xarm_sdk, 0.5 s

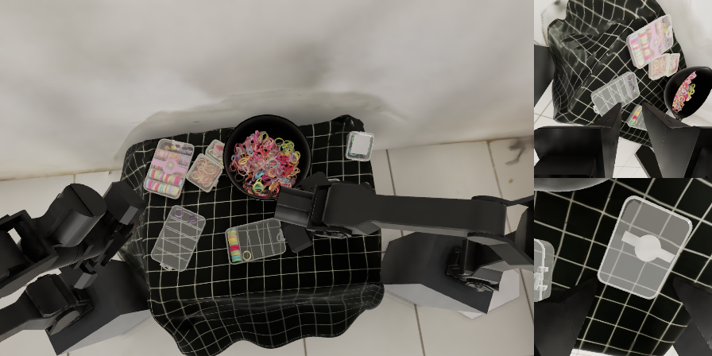R 124 -128 23, 16 -6 -99, 35 -93 12, 86. L 118 237 142, 27 -36 -89, 60 -66 45, 24. Camera -2 6 829, 27 -2 -96, -9 -100 0
right.set_servo_cartesian([123.5, -128.3, 22.8, 173.3, -7.0, 21.4])
right.set_gripper_position(848)
left.set_servo_cartesian([117.6, 236.7, 141.9, 153.4, 2.2, 41.1])
left.set_gripper_position(238)

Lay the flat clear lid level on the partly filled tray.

right.set_servo_cartesian([118.5, -126.7, 18.9, 177.4, -2.4, 0.8])
right.set_gripper_position(850)
left.set_gripper_position(237)
